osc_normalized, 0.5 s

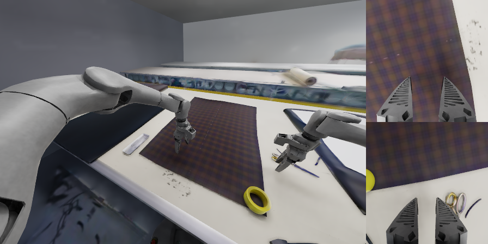R 416 -529 56, 3 6 -100, 80 -60 -1, 61. L 556 50 61, 1 1 -100, -75 66 0, 100. Base. Camera 53 26 633, 82 2 -57, 1 -100 -2

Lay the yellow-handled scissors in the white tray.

[0.068, -0.333, -0.040, -0.045, 0.046, -0.108, -0.04, 0.000, 0.000, 0.000, 0.000, 0.000, 0.000, -0.70, 0.000, 0.000, 0.000]
